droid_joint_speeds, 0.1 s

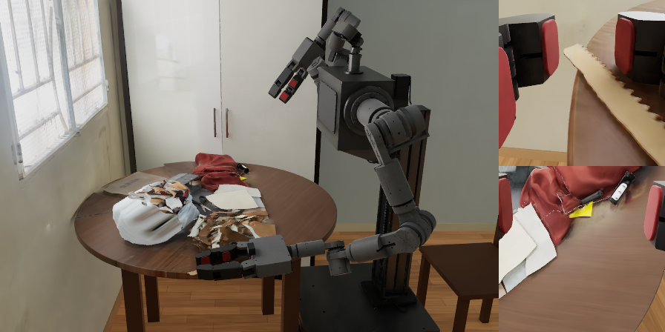R joints 141 29 -36 -116 -19 -122 -79, 190 -503 382, 58 0 -81, -52 -77 -37, 106. L joints -67 -74 134 -85 115 55 -126, 573 349 19, 99 3 -10, 3 -100 -5, 54. Camera 561 1777 880, -10 -93 -34, -99 10 0

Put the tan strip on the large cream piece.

[0.00, 0.00, 0.00, 0.00, 0.00, 0.00, 0.00, 0.00, -0.02, -0.03, -0.01, 0.06, 0.03, 0.03, -0.05, 0.43]
